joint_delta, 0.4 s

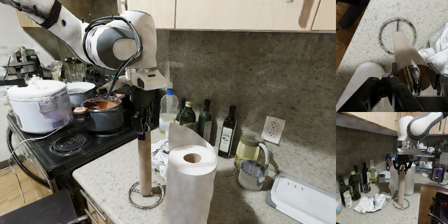R joints 0 -15 10 -143 3 128 56, 436 77 270, -1 1 -100, 76 65 0, 47. Camera 177 -364 576, 57 71 -41, 78 -62 2

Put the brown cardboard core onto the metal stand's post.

R499492504489498507505460
